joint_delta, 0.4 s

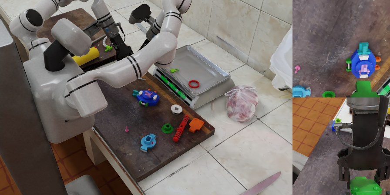R joints 91 80 -115 -45 -68 -101 113, 332 19 279, -22 43 -87, 90 43 -2, 58. L joints -60 -65 105 114 88 82 -11, 315 51 238, 21 -45 -87, 90 43 0, 49. Camera -221 -833 1010, 42 60 -68, 82 -58 0

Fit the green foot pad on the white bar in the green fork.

R486511496474495520512501 L500500500500500500500487
